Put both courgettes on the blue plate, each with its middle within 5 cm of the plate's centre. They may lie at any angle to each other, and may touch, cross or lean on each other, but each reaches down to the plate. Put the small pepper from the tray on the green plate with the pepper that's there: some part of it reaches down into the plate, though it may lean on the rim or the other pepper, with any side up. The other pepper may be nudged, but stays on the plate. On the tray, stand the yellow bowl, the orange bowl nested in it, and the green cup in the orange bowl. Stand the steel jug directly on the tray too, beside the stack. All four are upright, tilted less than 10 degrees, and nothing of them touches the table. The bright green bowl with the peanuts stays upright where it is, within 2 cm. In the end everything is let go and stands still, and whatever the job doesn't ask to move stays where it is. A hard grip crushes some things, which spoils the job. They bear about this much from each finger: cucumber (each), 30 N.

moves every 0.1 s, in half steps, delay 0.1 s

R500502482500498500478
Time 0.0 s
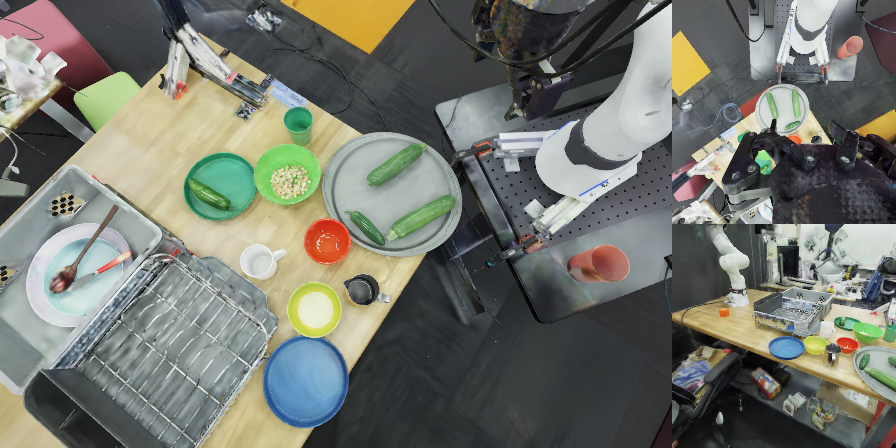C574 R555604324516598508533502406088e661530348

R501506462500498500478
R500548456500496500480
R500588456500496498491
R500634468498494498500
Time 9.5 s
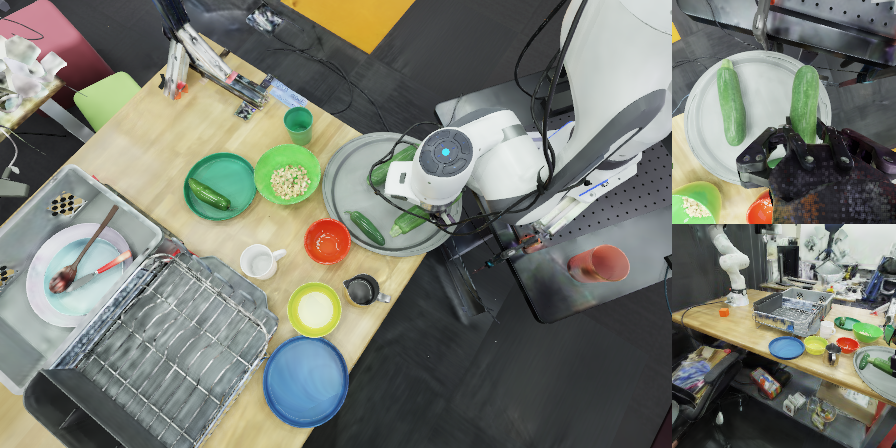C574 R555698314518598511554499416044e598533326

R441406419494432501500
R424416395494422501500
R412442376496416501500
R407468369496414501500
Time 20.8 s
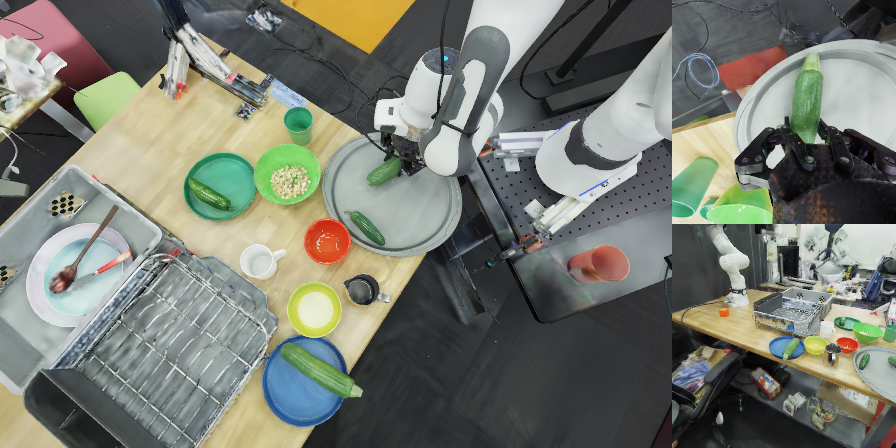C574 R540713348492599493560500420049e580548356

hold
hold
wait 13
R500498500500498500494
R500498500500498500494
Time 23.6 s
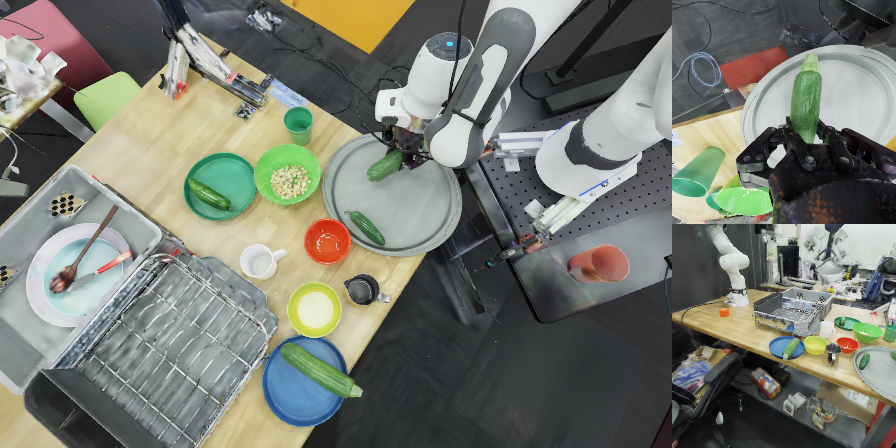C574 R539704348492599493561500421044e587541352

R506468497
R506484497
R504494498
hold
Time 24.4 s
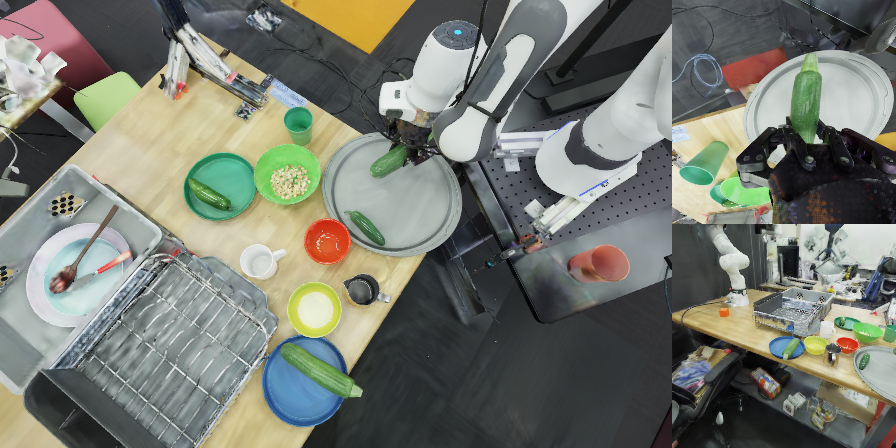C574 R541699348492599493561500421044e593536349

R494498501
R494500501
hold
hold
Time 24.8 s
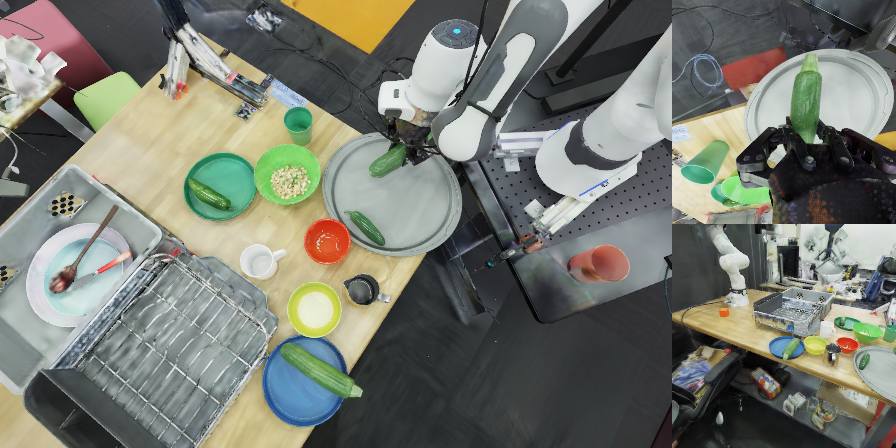C574 R540699348492599493560500420044e594536348

hold
hold
hold
R500480498500504500500
R499460496500508498500
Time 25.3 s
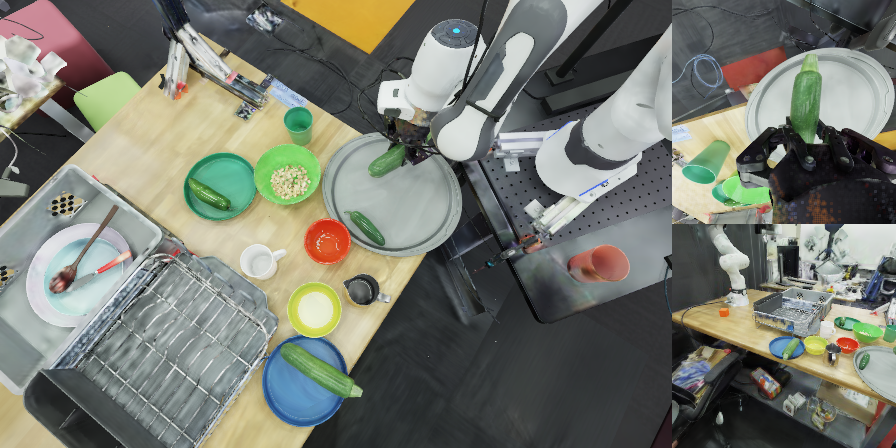C574 R540699348492599493560499420044e594535348

R491420479500516498500
R483386462500522498500
R468374419500526498500
R460378388500530498500
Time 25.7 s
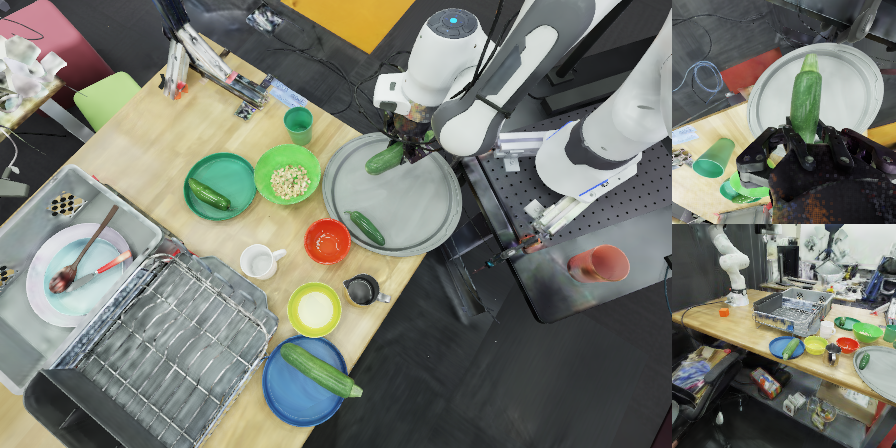C574 R536688343494600492552497415044e603531341

R454412363500534498500
R449446351499534496500
R442480346499536494500
R434500345499536494500
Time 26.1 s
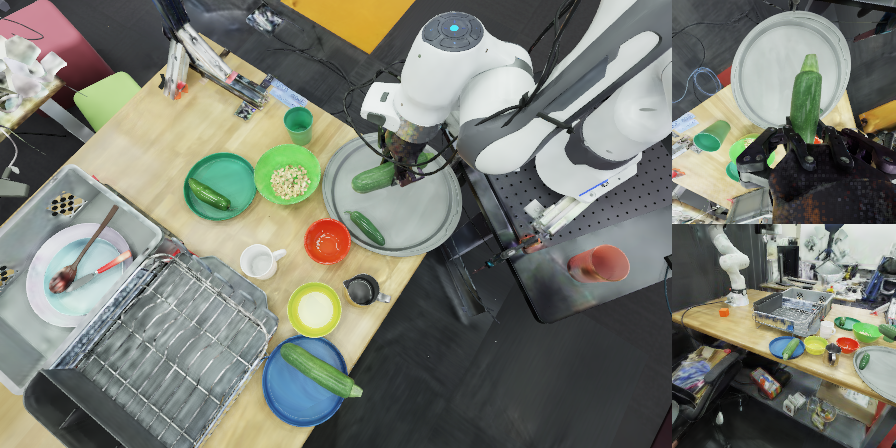C574 R529675320493599492537495407044e612527335

R428512344499536494500
R421520341499536492500
R419526339497536492500
R415528337497534492500
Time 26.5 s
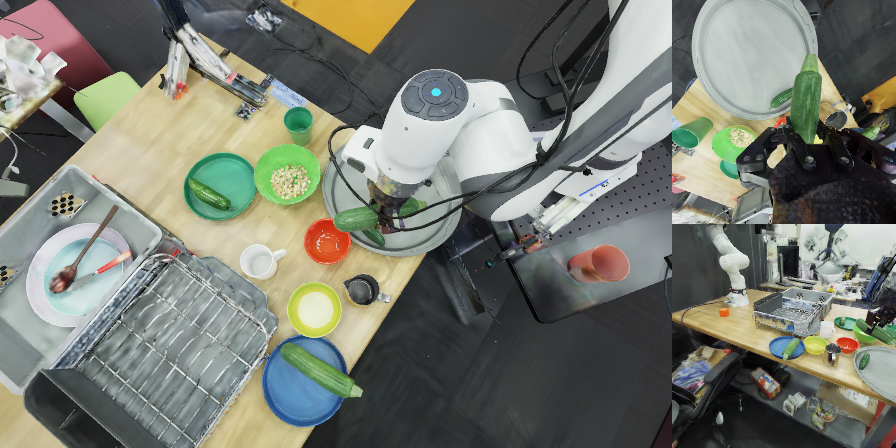C574 R520673296494599491519493402044e606530330

R415528337499534492500
R413530338499536492500
R411530338499536492500
R409532340499536492500
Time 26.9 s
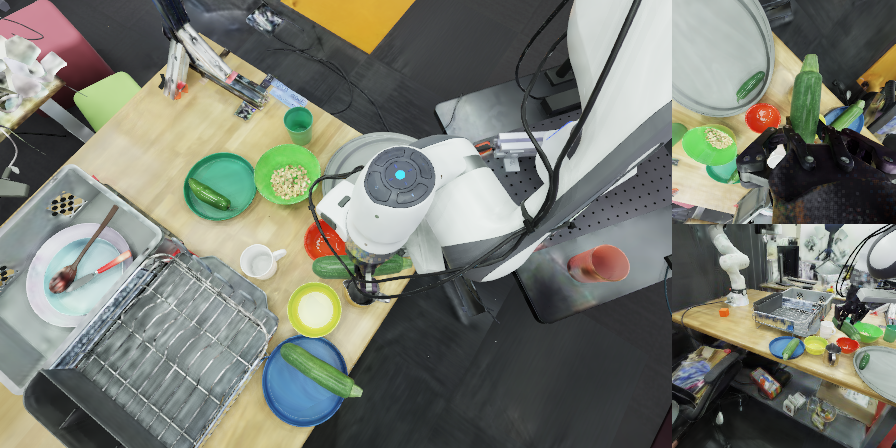C574 R511672270495599489501489401044e595536322

R407534340501536492500
R405534341501536494500
R403540341503536494500
R403544339503536494500
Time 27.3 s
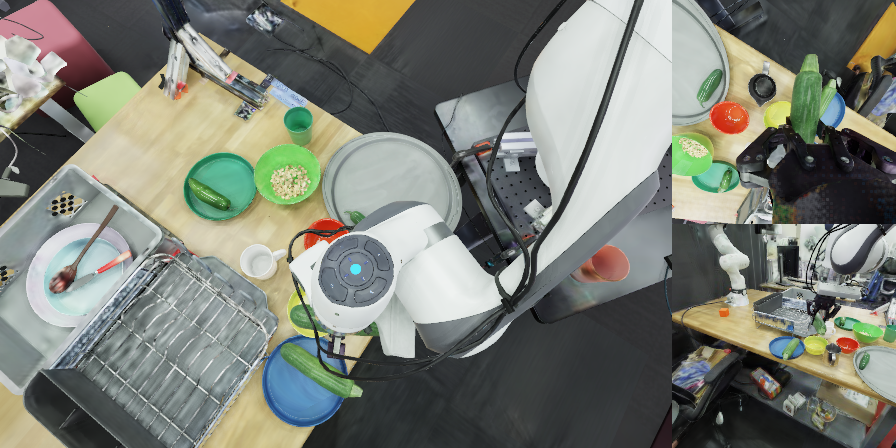C574 R502672248497599488485487402044e587544313

R404570345503536496500
R404594351501536496500
R414640376501536496500
R423676399501536496500
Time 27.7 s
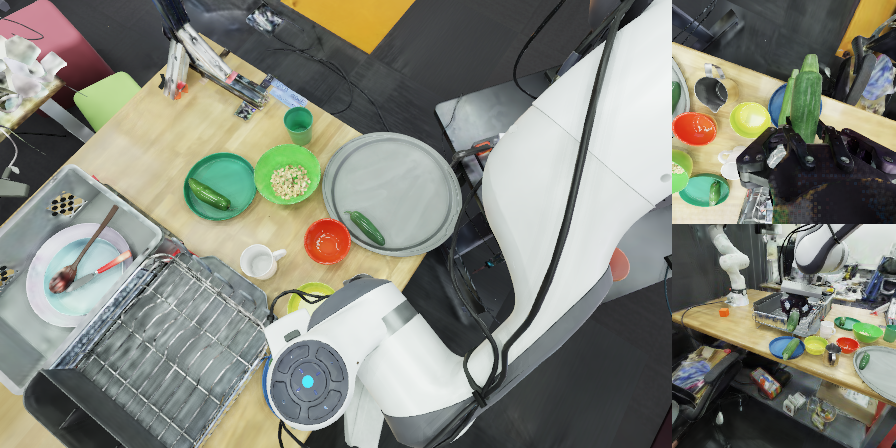C574 R493675224498599487468487406044e579559301

R438692437501532496500
R451694464501526496500
R464660484502518498500
R469626494500512500500
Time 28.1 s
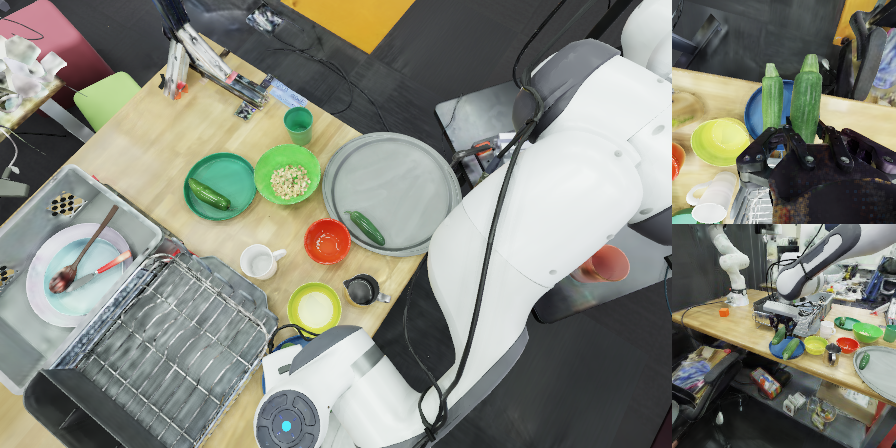C574 R487700213499599488455489411044e572582291

R478582499500508502500
R484552502498506502500
R488534503
R491528505
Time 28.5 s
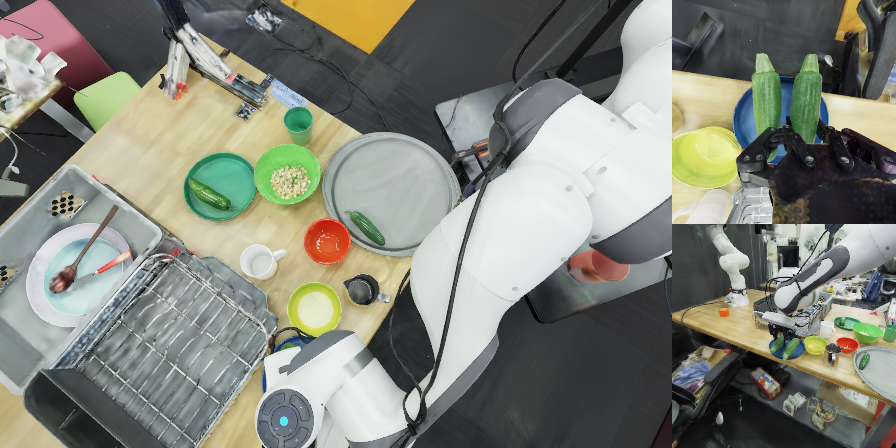C574 R485706212499599488454489412044e570591289

R491530507
R493532509
R493532509
R495526507
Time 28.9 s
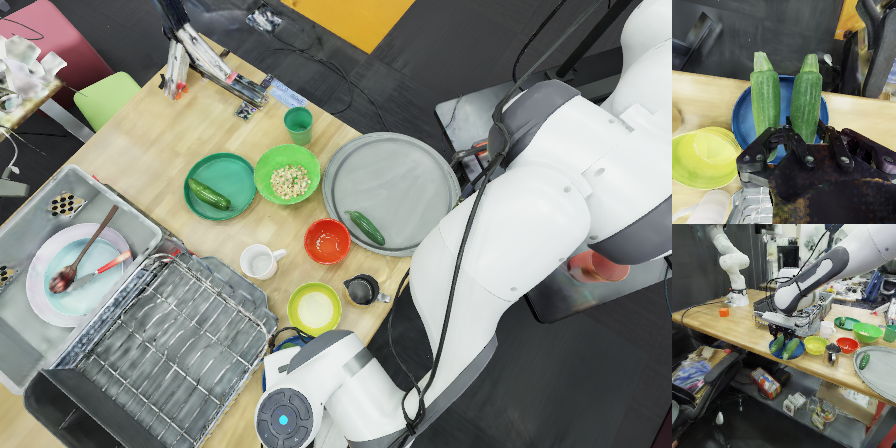C574 R485707213499599488453489413044e570591289

R496514502
R496504501
R498496498
R498496500
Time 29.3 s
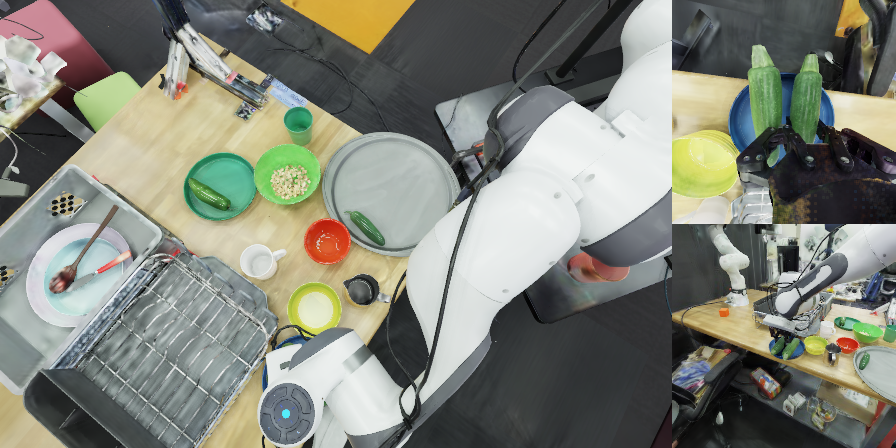C574 R484710213498599488452488413044e570593289

hold
hold
hold
hold
R504500499
R504500499
R504500499
R504500499
R504500499
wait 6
R502500502502500500509
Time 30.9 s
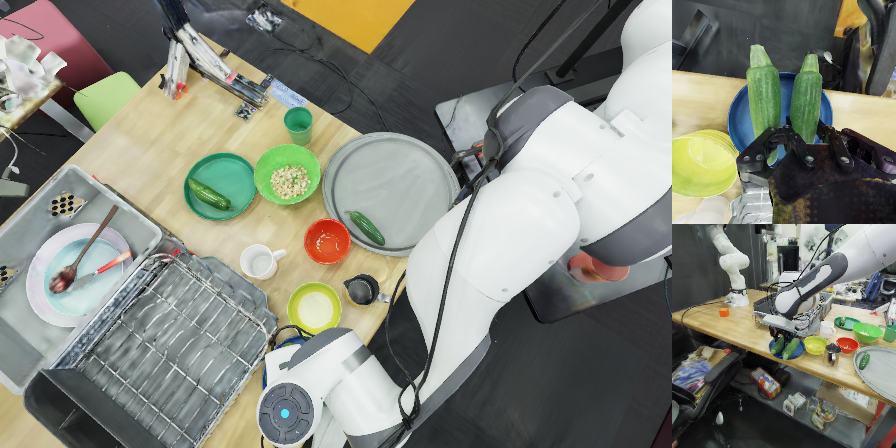C574 R484710213498599487452488413044e570593289

R502500502502500500509
R502500502502500500507
hold
hold
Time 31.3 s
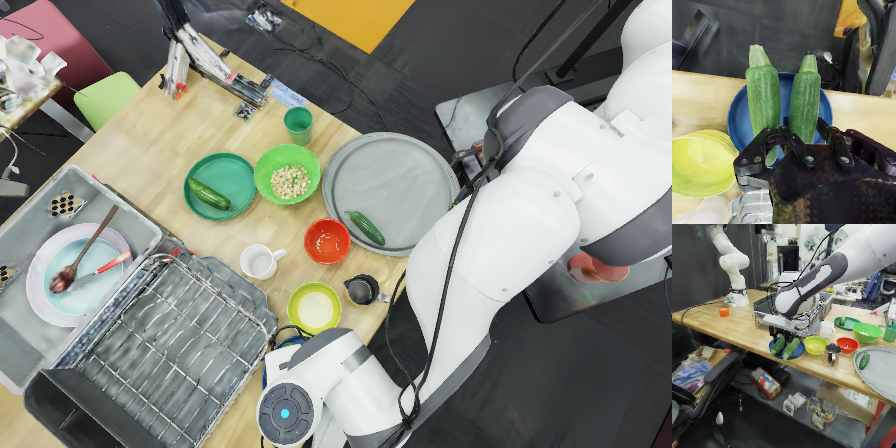C574 R484710213498599487452488413053e570593289

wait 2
R502480504
R501460504
R504422516502502502506
R509388527504502501506
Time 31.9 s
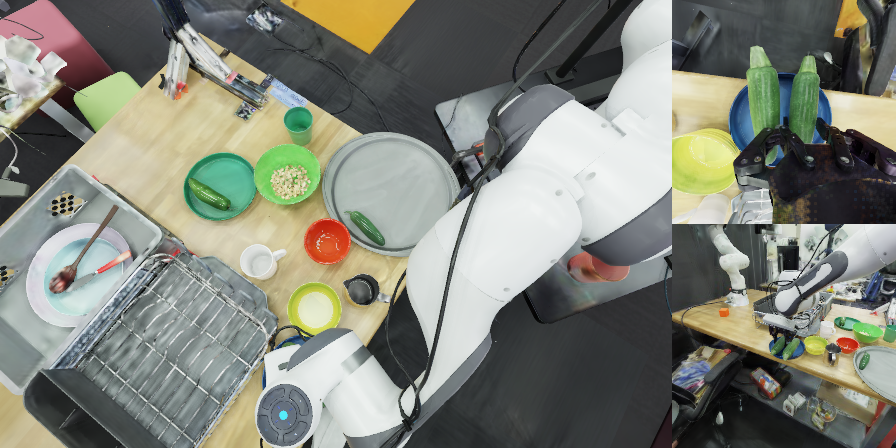C574 R484708213498599487452488413053e570591290

R527376569508506503500
R544376609513510504500
R563404649515514506500
R579432675515516508500
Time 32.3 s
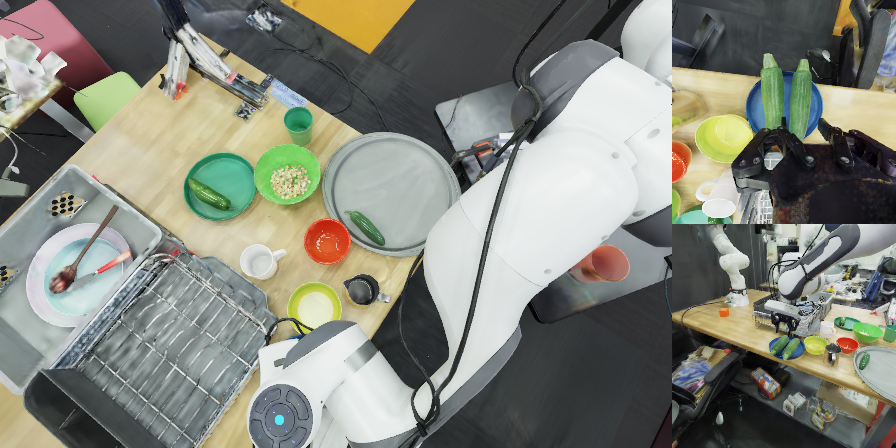C574 R485691221497600491449491414059e574575293

R586462687515514510500
R593480690514514512500
R594486688514514512500
R594486682512514515500
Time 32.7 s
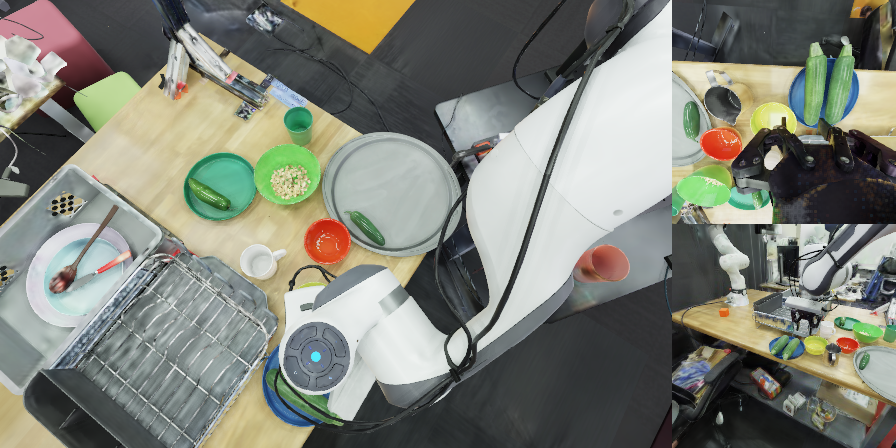C574 R494688247494600500443496418059e581556301

R591482676512512515500
R588480670510512515500
R586480667508512513500
R583480663508512513500
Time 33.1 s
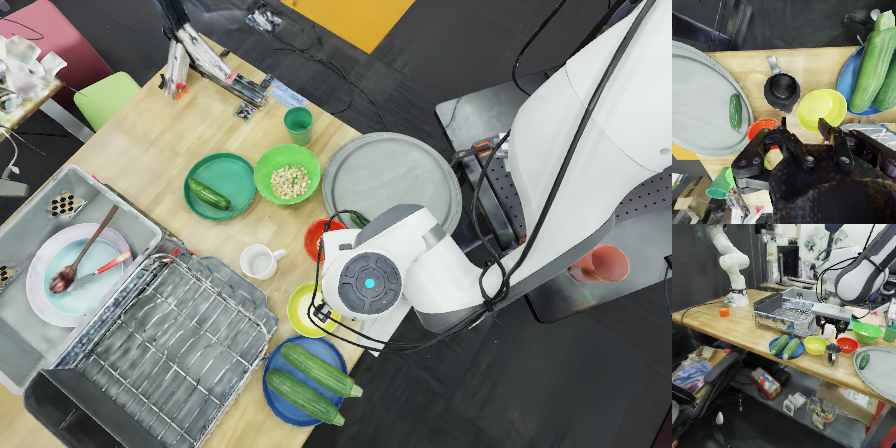C574 R505688274490599509437501422059e589545307

R581486659508512513500
R580492653508510515500
R571512630504508514500
R564530607502508512500
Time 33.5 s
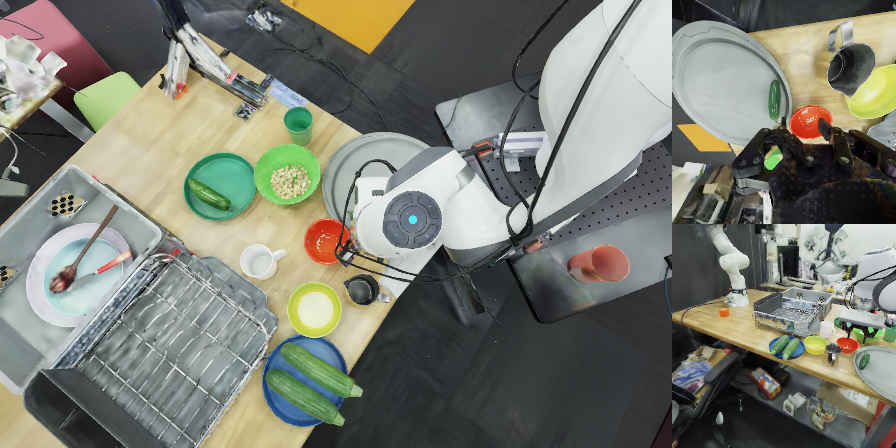C574 R515689300486598517432503427059e595539312

R544542561499504508500
R523548525497502508500
R504536499497498506500
R493524489497496506500
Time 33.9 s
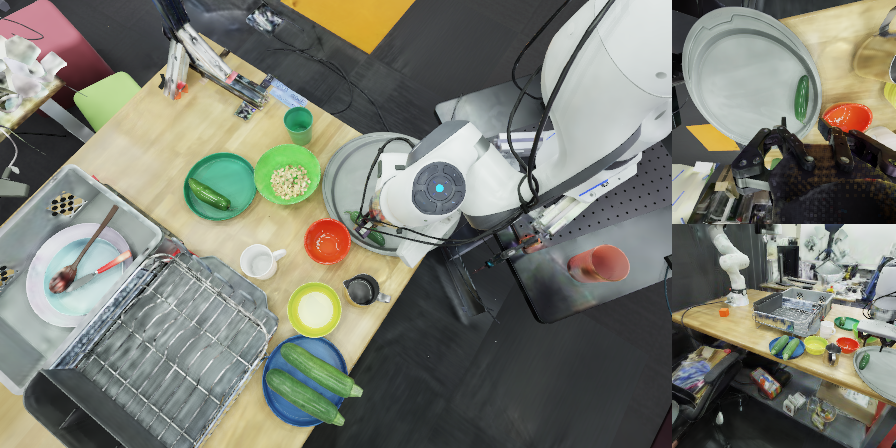C574 R522695309486597519429503429059e595539312

R487510490497496506500
R482502488497496506500
R480498488497496506500
R480498488497496506500
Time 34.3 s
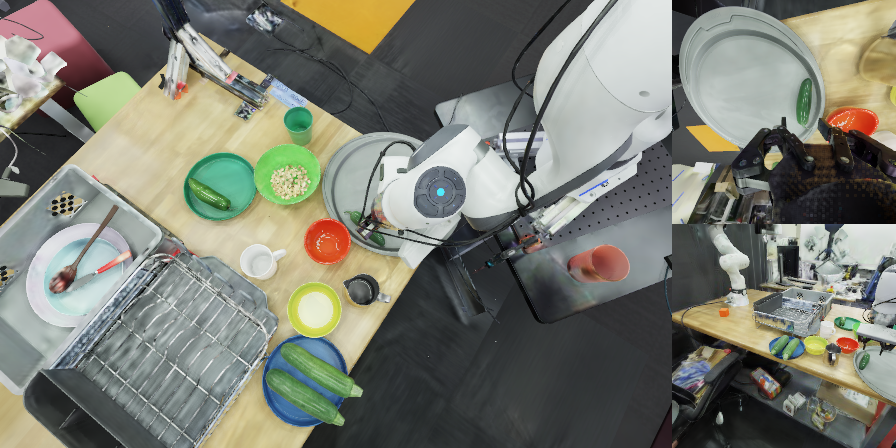C574 R523697309485597518430503429059e594540310

R485498492497498506500
R489500495
R496502499
hold
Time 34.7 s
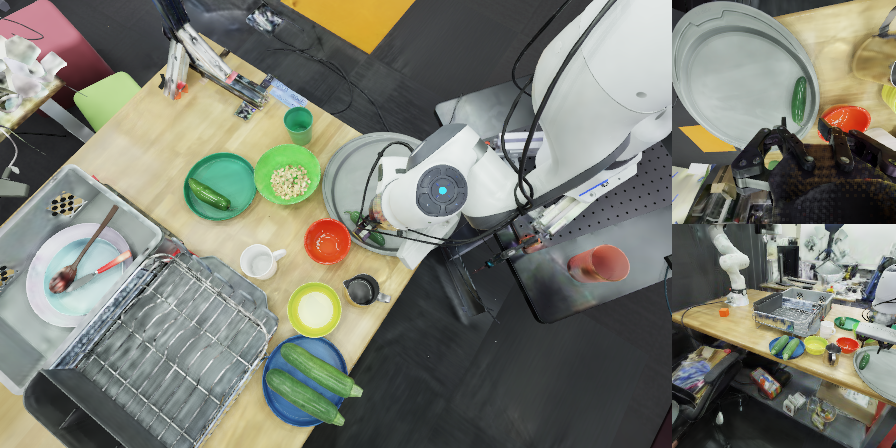C574 R521697308483597517430500428059e594541310

hold
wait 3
R498514500
R498528498
R498546498
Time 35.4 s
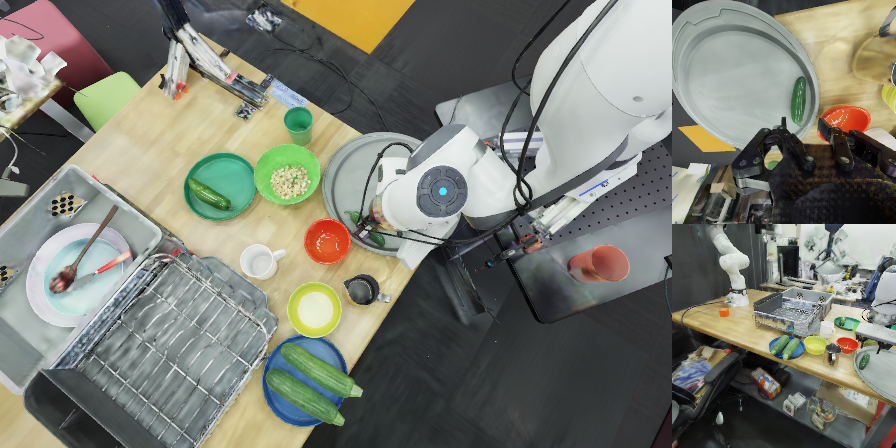C574 R521698308482597517430500428059e593542309

R498558498
R498566496
R498568496
R499562496
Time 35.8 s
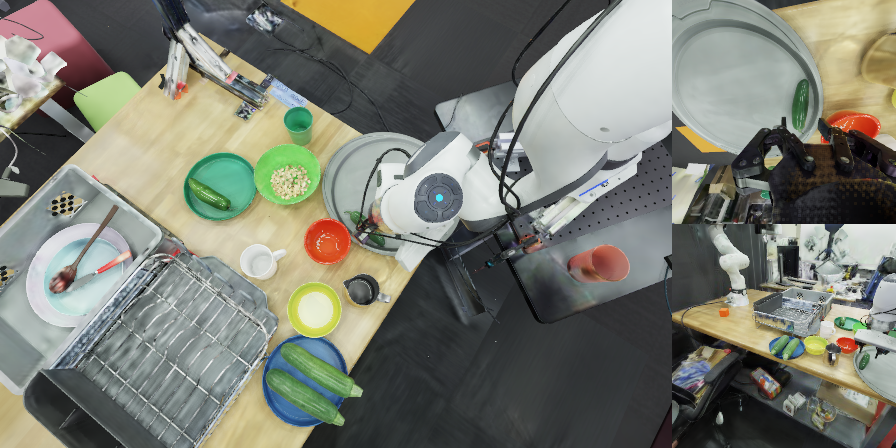C574 R521704308482597517431500428059e589546305

R502558498
R500540498498502498479
R500524498498502498479
R498510496498502498482
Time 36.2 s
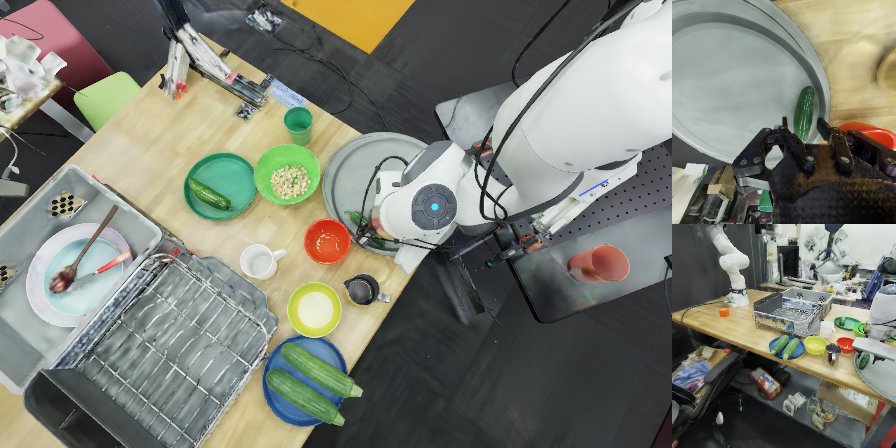C574 R521711308482597518432501427051e586552301

R498504496496502499492
R499502496
hold
hold
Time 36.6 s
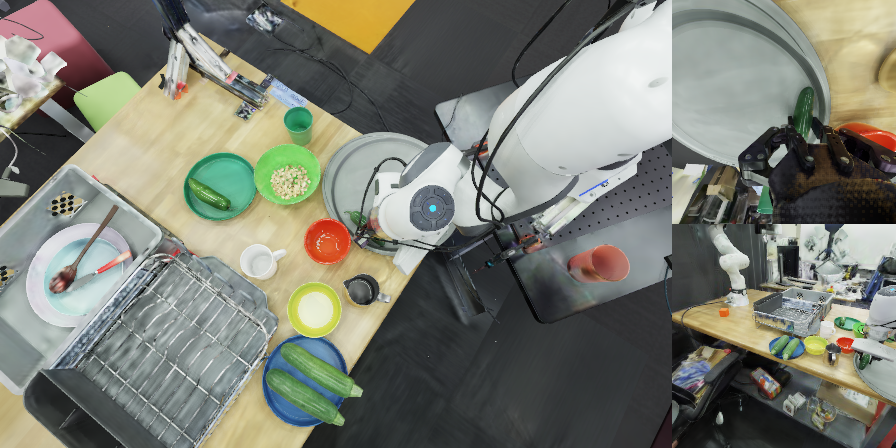C574 R521712308482597518431500427037e585553301

hold
hold
hold
hold
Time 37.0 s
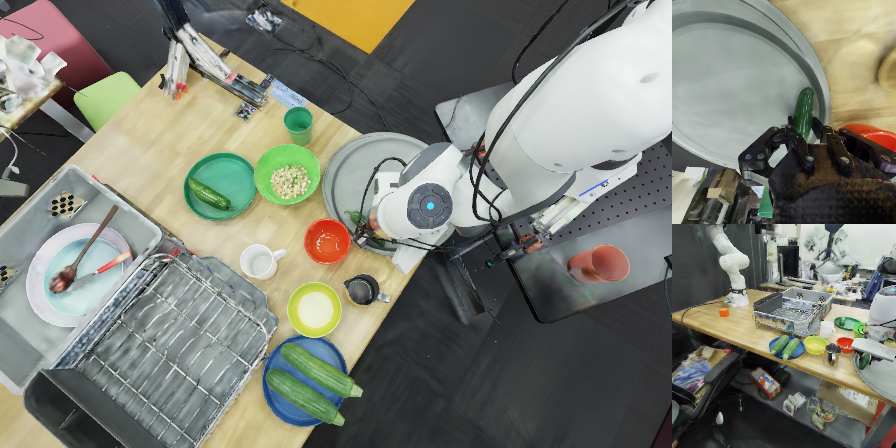C574 R521713308483597516431500428038e584553301

hold
hold
hold
hold
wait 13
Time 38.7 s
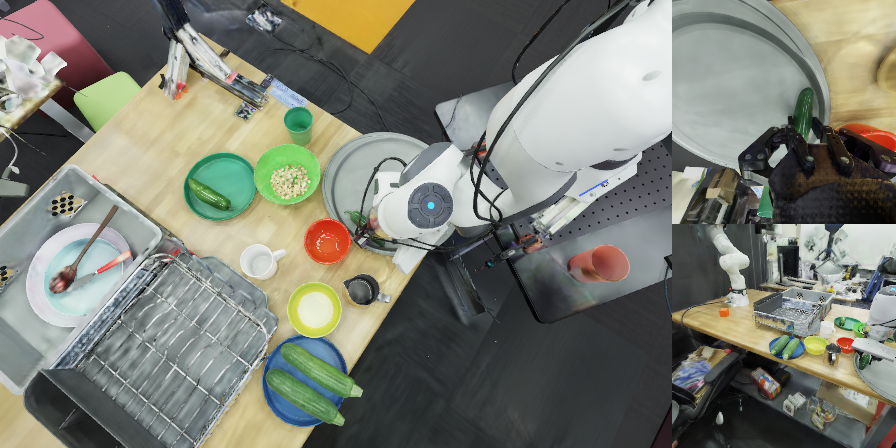C574 R521712308483597516431500428038e584553302

R500500500502500500494
R500500500502500500494
R500500500502500500495
hold
hold
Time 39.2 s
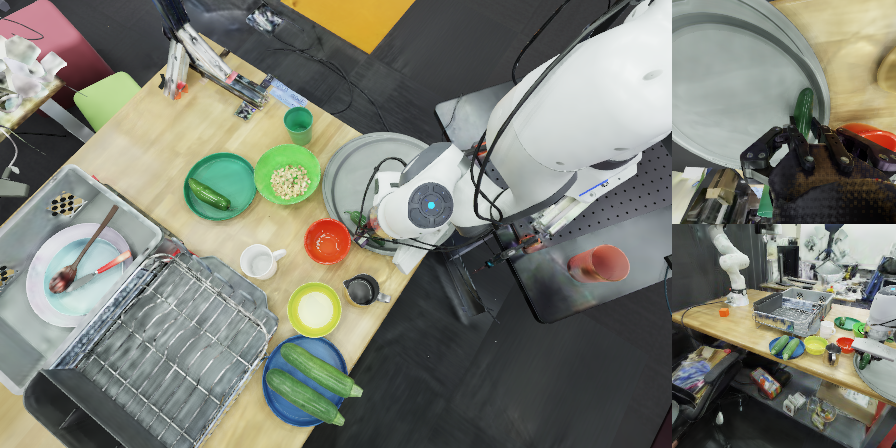C574 R521712308483597516431500427032e584553302

hold
R500500502502500500506
R498500502502502500506
hold
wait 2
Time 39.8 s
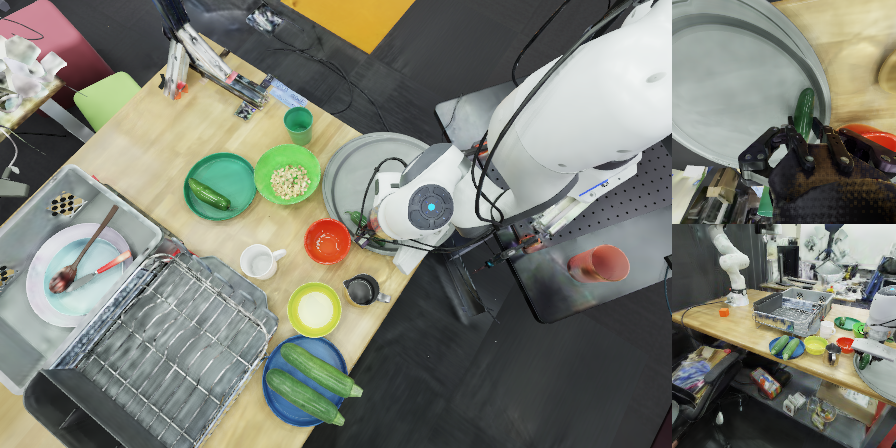C574 R521712308483597517431501427037e584553301

hold
hold
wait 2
R500500498498500500494
R500502498498500500494
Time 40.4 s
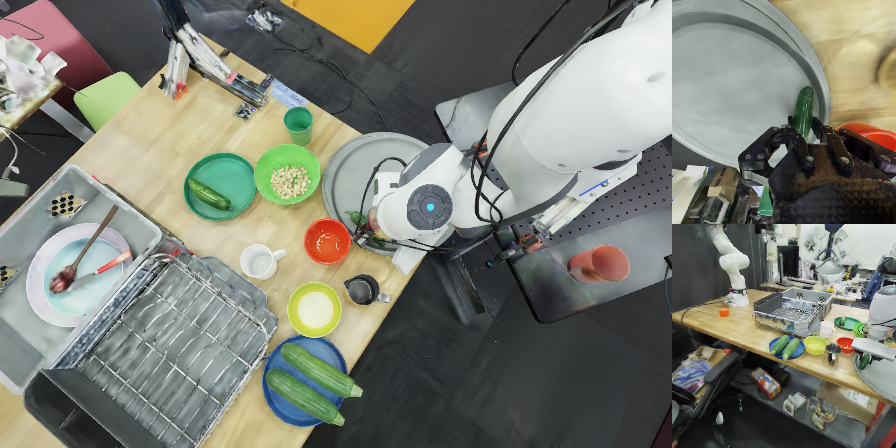C574 R521712308483597517431501428037e584553301

R502502498498500500495
hold
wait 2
R502502498498500500505
R502500498498500500505
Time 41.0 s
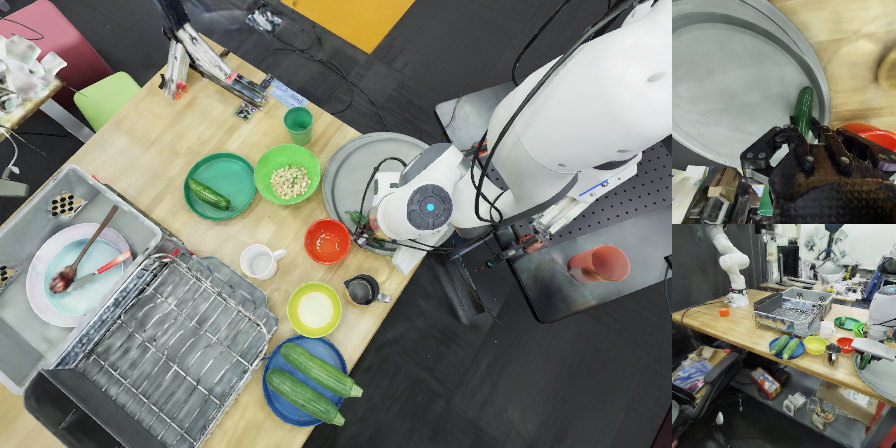C574 R521712308483597517431501428032e584553301

R502500498
R500500500
hold
hold
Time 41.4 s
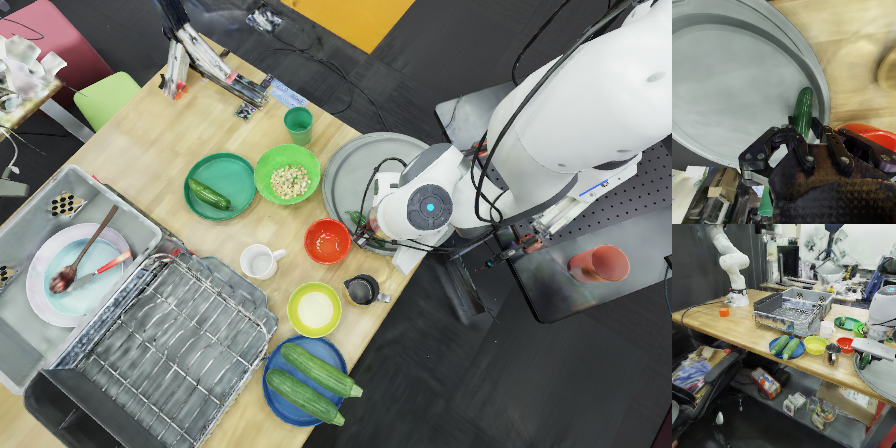C574 R521712308483597517431500428036e584553301

hold
R502500500500498500494
R502500500500498500494
hold
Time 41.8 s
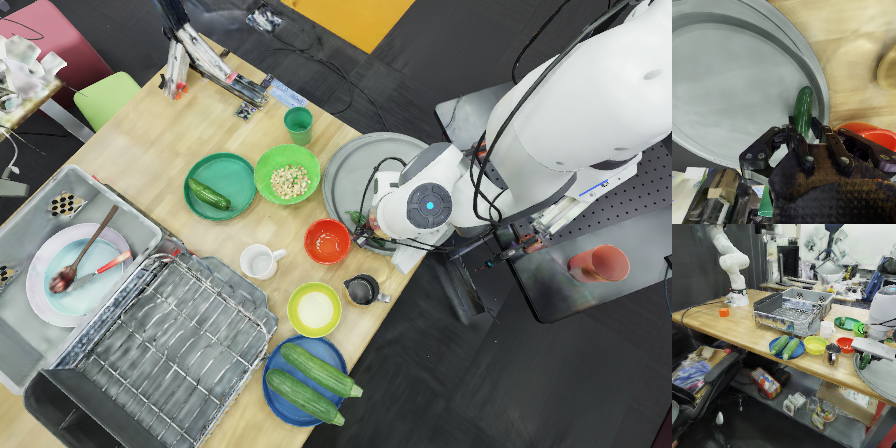C574 R521712308483597516430500428031e584552302

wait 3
R500486500
R500470500
R500444500
R502422502
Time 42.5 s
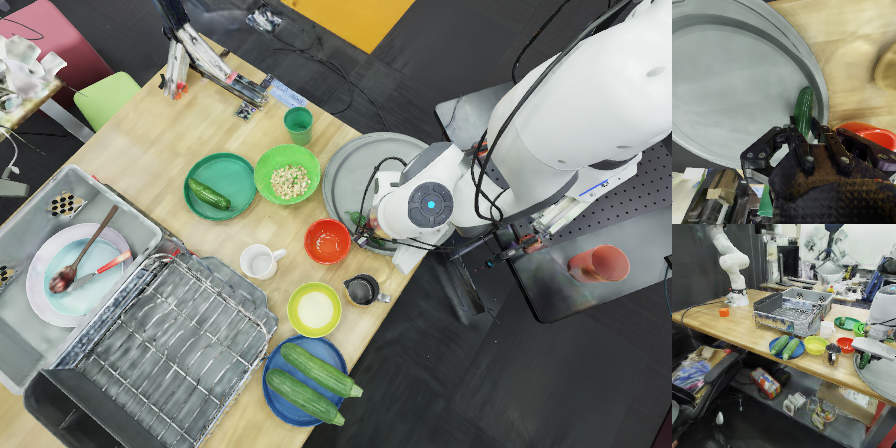C574 R520710307482597515431499428031e586550303

R505418505
R507422507
R509446509
R509468509
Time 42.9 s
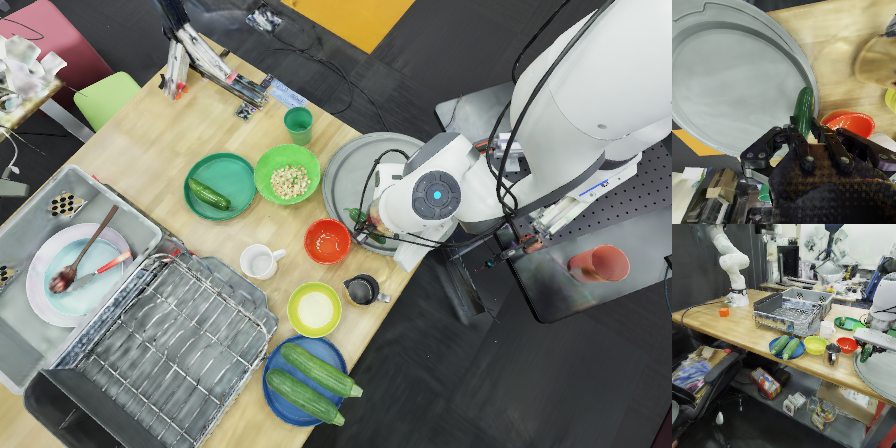C574 R520702307482597515431498428031e590545307

R509484509506500497500
R505492509506500497500
R503494510506500497500
R501494510506500499500
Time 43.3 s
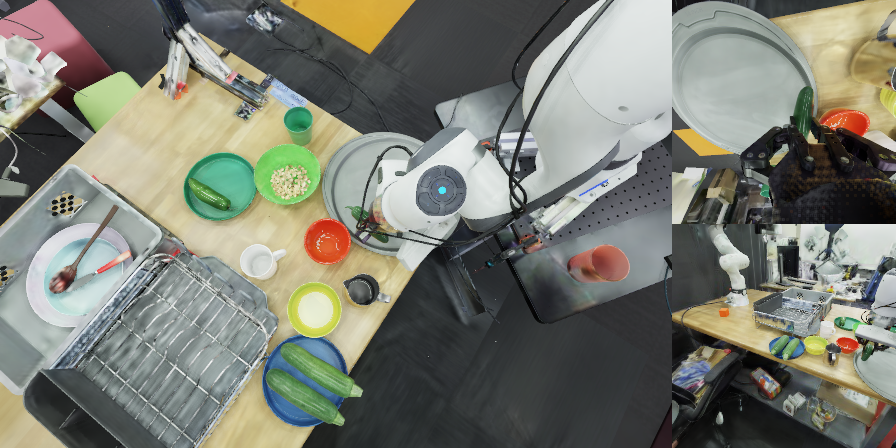C574 R521699307482597515431498428031e592542309

R499494506
R498494502
hold
hold
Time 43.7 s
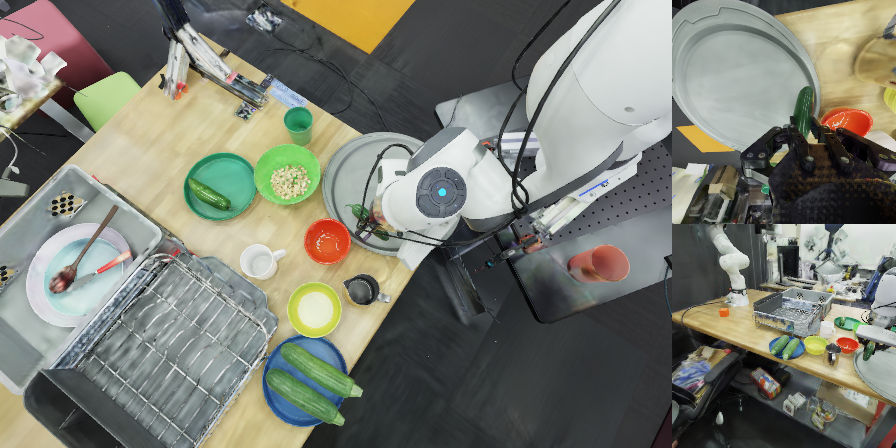C574 R521698308483597517431500427031e593542308

hold
hold
hold
hold
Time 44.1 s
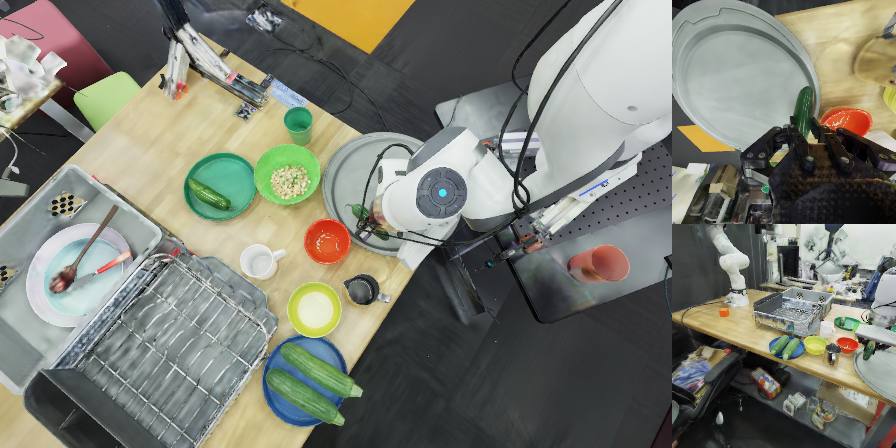C574 R521698308482597517431500428031e593542308

hold
R494484503500498500500
R488466503
R458448515498494500500
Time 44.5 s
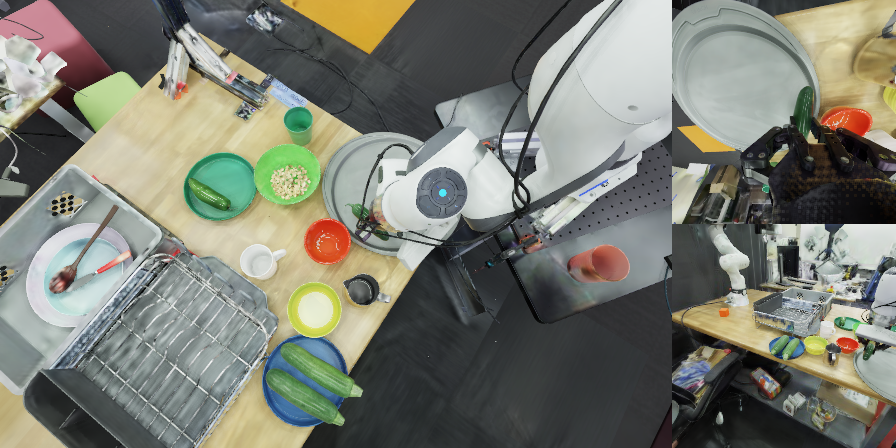C574 R521698308482597517431500428031e593541309

R429434527496490502500
R391440544494486503500
R366452557494484503500
R351474561494484501500
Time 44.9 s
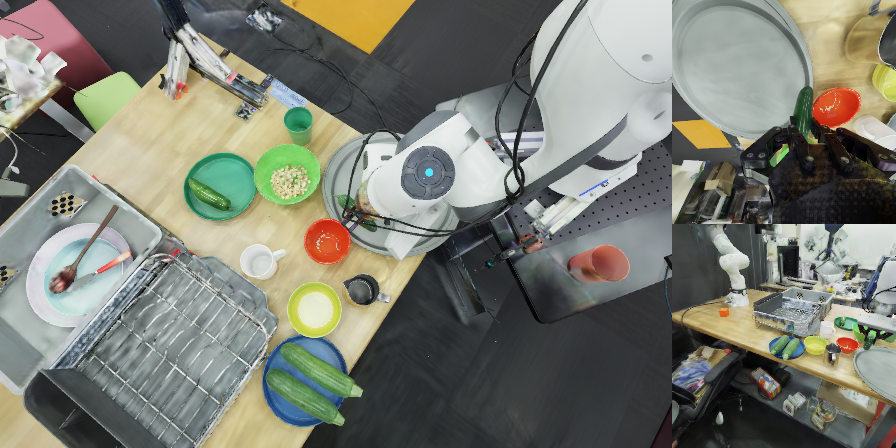C574 R511689312480597515433498426031e594539316

R342494560494484501500
R338512555494484501500
R335528551494484501500
R333536547494484499500
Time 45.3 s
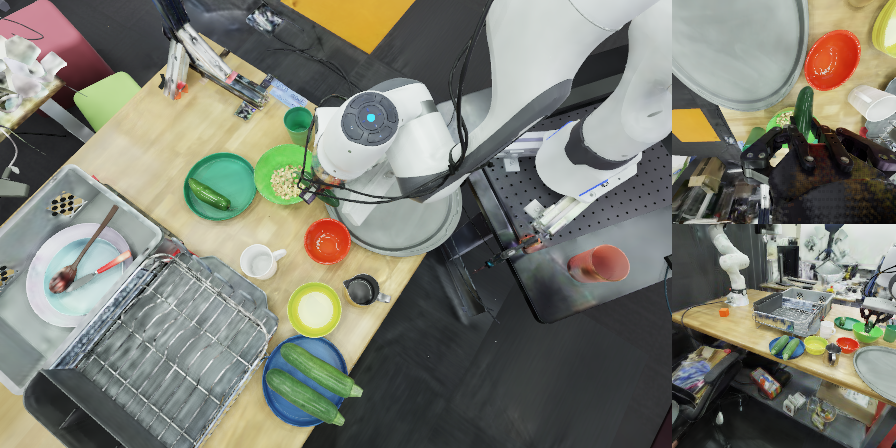C574 R486682324476596512439495421031e585542325

R328540546492484499500
R326540546492482499500
R324542546490482501500
R324554546490484501500
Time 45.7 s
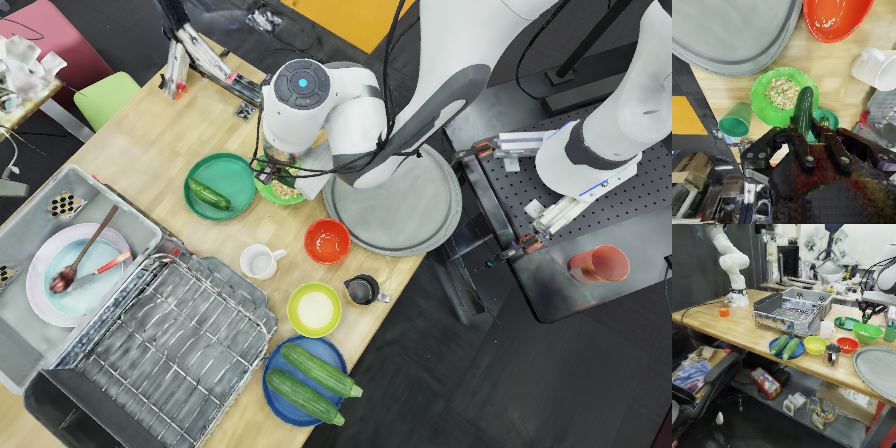C574 R464682334475596509445493417031e574552332

R324566545488484502500
R337600537488484502500
R351628531486484502500
R387652516488488502500
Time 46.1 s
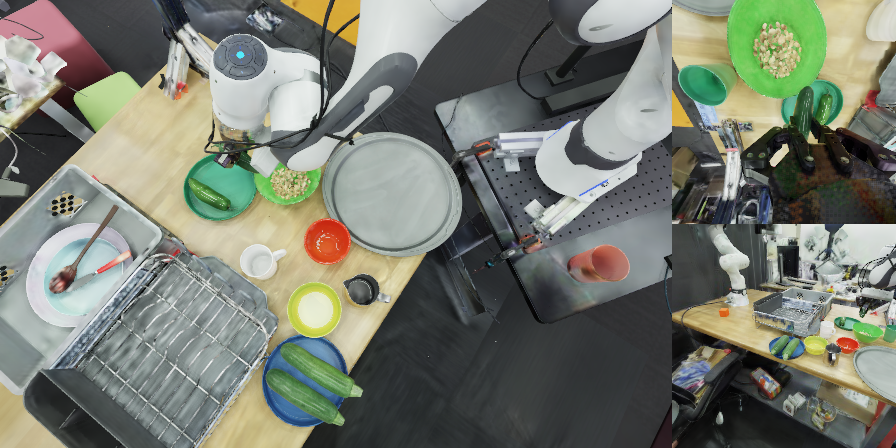C574 R442687343474596505451492413031e563568339

R418664504488490502500
R447644493490494503500
R466620486490496503500
R478578485490496503500
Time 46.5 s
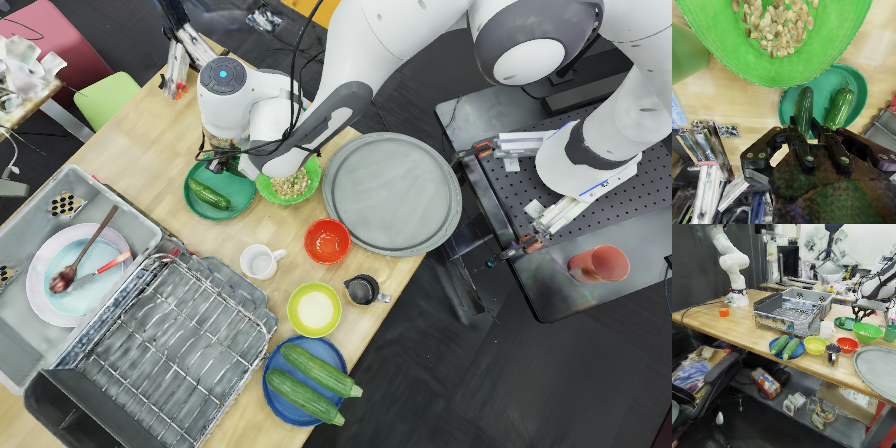C574 R435704345474597504454491412031e556584342

R484548486490498503500
R488532487491498505500
R491526489490498503500
R495528489490498503500
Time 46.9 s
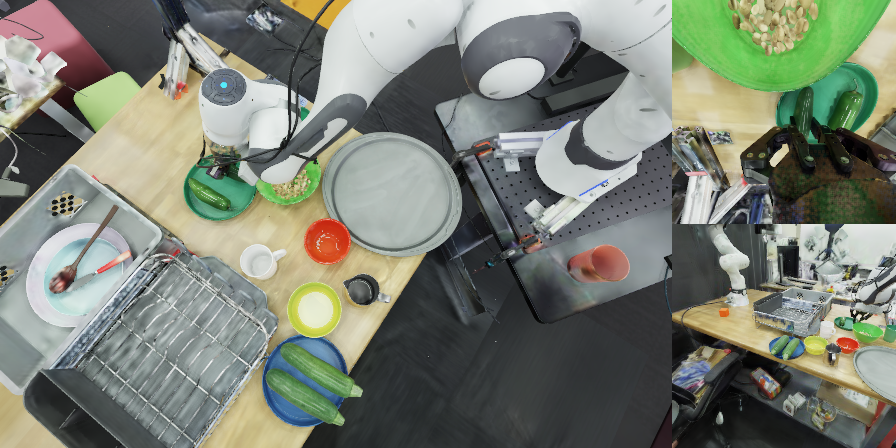C574 R433708345474596503454491411031e554590342

R497530490492498503500
R499532490492498503500
R497530492492498503500
R495522495
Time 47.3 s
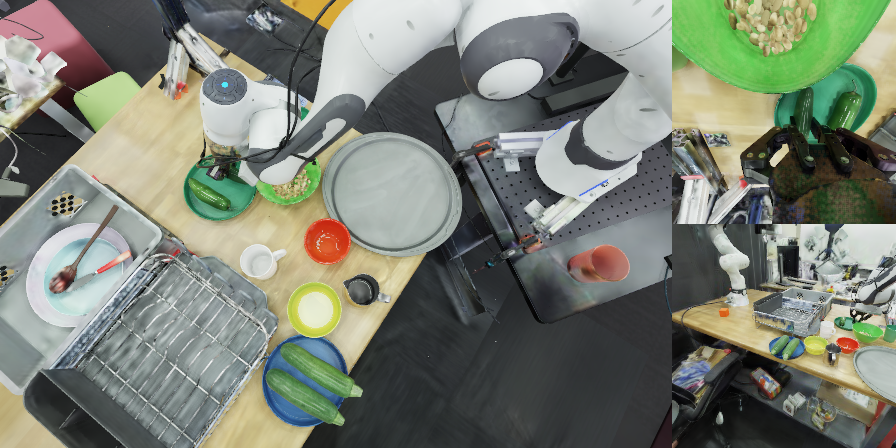C574 R434709344474596501455489411031e554590342

R494512499
R494502501
hold
hold
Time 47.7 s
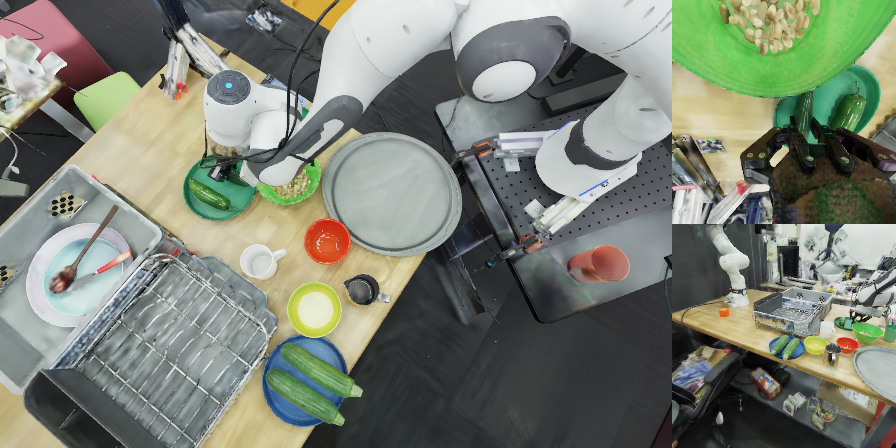C574 R433712344473596499455486412031e554593343

hold
hold
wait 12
R502500500502500500511
R502500500502500500511
